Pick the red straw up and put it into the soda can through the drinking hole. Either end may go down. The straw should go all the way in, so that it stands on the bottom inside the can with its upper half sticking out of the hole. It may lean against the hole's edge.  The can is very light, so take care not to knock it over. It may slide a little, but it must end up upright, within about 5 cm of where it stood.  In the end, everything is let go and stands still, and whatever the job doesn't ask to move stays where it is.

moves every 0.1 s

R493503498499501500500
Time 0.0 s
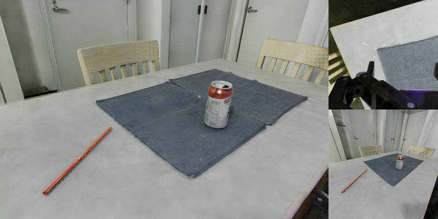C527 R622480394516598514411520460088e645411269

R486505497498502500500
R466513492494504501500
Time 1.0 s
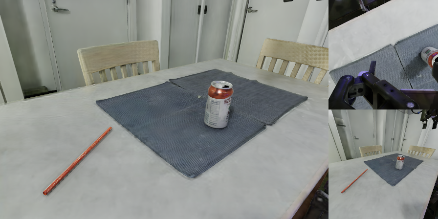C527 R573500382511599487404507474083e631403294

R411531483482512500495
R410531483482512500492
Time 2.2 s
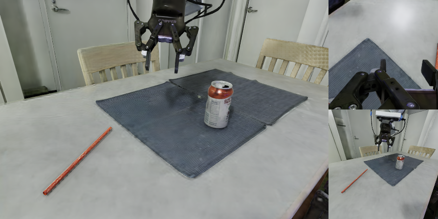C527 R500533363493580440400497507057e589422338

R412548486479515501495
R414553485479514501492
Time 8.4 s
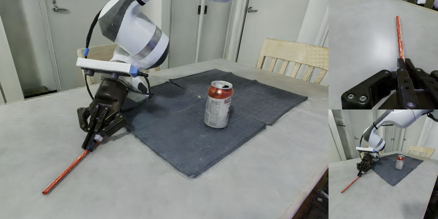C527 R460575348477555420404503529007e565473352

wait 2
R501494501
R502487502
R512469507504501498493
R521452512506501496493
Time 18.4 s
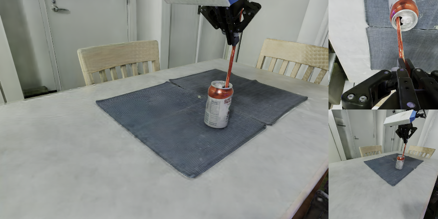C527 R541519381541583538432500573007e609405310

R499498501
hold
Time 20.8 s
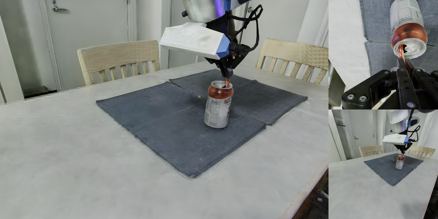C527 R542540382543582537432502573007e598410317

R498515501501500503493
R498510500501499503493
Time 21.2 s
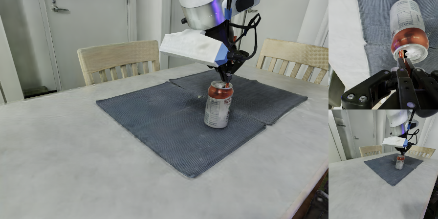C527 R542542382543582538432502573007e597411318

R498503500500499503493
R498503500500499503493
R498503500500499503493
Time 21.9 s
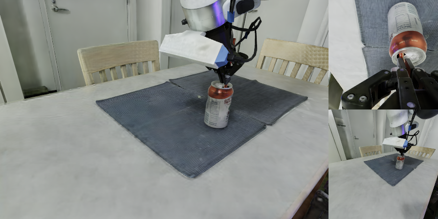C527 R541543382541583538431501573007e597411318

hold
R500498500
R500498500
R500498500
R500498500
R500498500
R501498499
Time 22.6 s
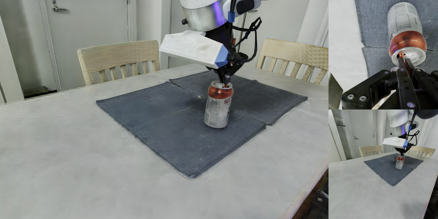C527 R541543382541583538432500573007e597411318

hold
hold
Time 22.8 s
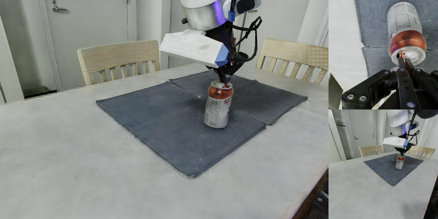C527 R541543382541583538432500573007e597410318

R501500499500500500524
R501500499500500500524
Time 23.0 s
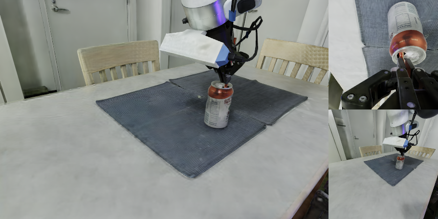C527 R541543382541583538432500573012e597410318

R500500500500500500523
R500500500500500500514
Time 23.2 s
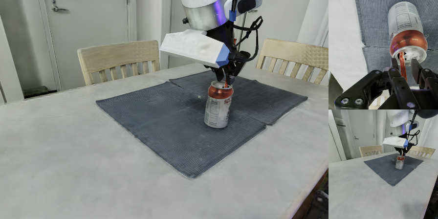C527 R541543382541583538432500573028e597410318

hold
hold
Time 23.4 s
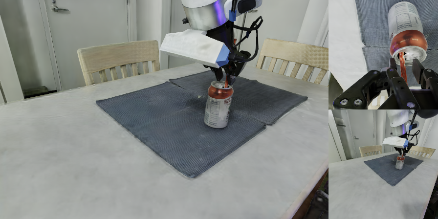C527 R541543382541583538432500573031e597410318

hold
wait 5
R497495498500500500522
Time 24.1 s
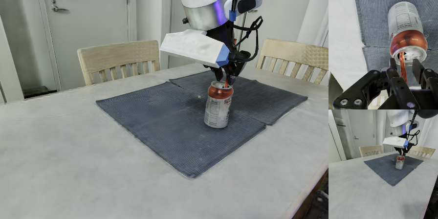C527 R541543382541583538432500573032e597410317

R495491496500500500522
R488477489500500500540
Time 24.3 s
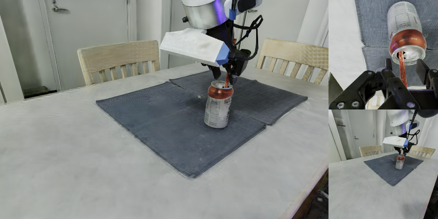C527 R541542382540583538431499573047e598410317

R482465483500500500531
R479454477500501499536
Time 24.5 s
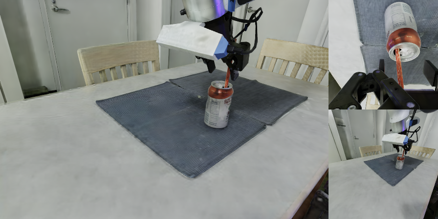C527 R538538381539583540431498572066e600409315

R477449473499502498526
R481458475498502498517
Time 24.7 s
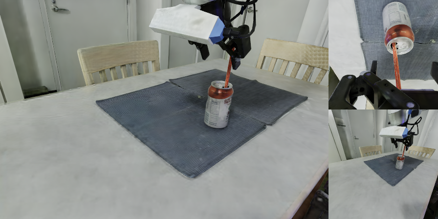C527 R535530378538583541431496572084e602408313

R486469479496501497507
R493483486496501497500
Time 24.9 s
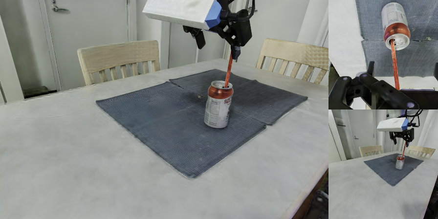C527 R533525375538583542431495572088e603407311

R497493490495501497500
R499498492495501497500
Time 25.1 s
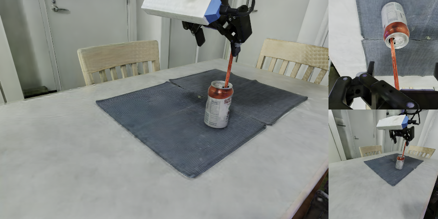C527 R532524375538583542431495572088e604407311

R499500492495501497500
R499499492495501497500
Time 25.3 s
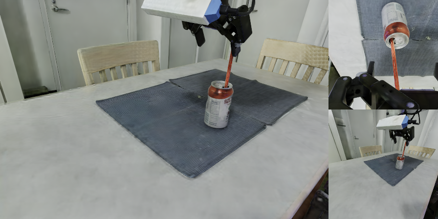C527 R533524375538583541431496572088e604407311

R499499492496501497500
R498499494497501497500
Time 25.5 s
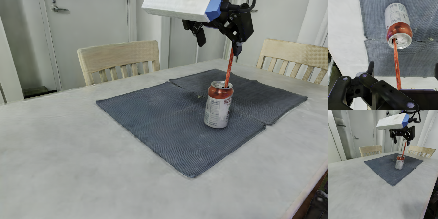C527 R533524374539583539432498573088e603407311

R497500496498500498500
R497502498
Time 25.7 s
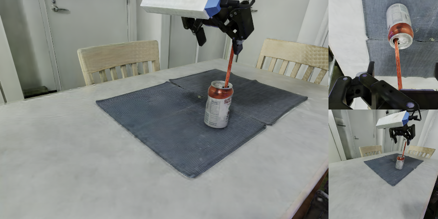C527 R533523373540583539432499573088e603407311

R497503500
R499503501
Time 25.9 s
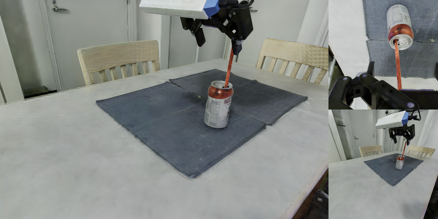C527 R532524373540583538431500573088e603407311

R499503501
hold
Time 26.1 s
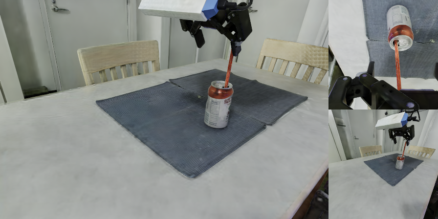C527 R532524373541583538431500573088e602407311

hold
hold
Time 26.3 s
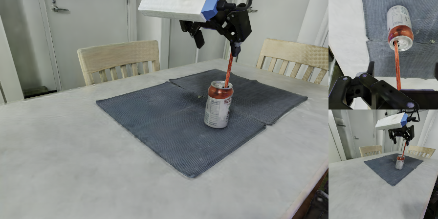C527 R532525373541583538431500573088e602408312

hold
hold
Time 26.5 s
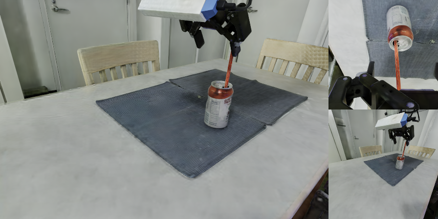C527 R532524373541583538431500573088e602408312

hold
hold
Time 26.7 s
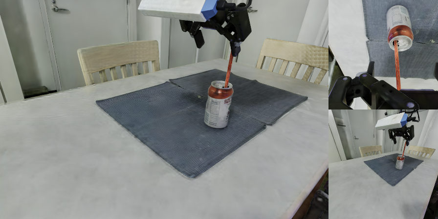C527 R532524373541583538431500573088e602408312

hold
hold
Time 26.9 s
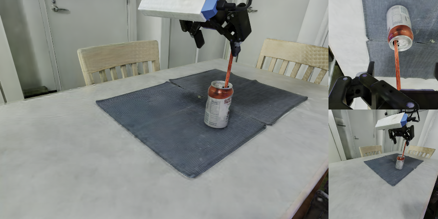C527 R532524373541583538432500573088e602408312

hold
hold
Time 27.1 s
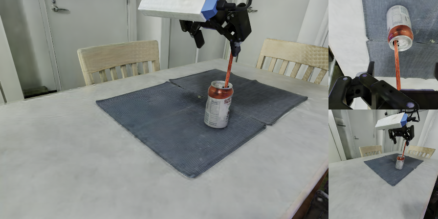C527 R532524373541583538432500573088e602408312

hold
hold
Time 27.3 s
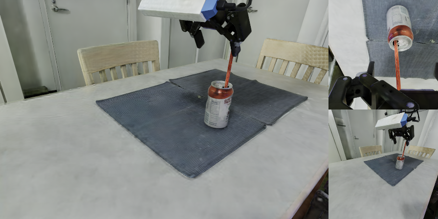C527 R532524373541583538431500573088e602408312

done
